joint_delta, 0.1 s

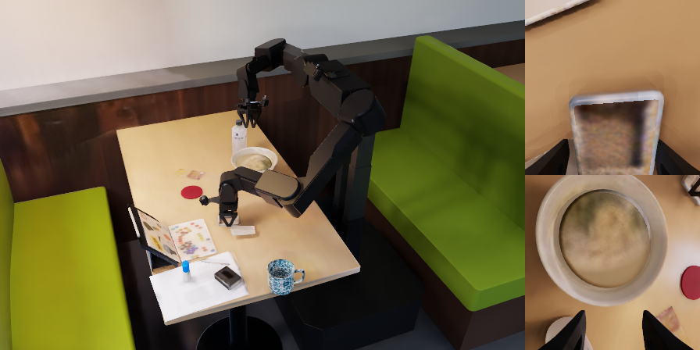R joints -2 81 8 -125 -24 65 13, 240 -281 209, 15 51 -85, 87 34 36, 39. L joints 56 -18 -86 81 70 45 -73, 443 56 17, 1 -1 -100, -34 -94 0, 60. Camera 834 1478 1225, -29 -77 -56, -94 35 0

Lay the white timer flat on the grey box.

R500500500500500500500501 L531492483533531524492460
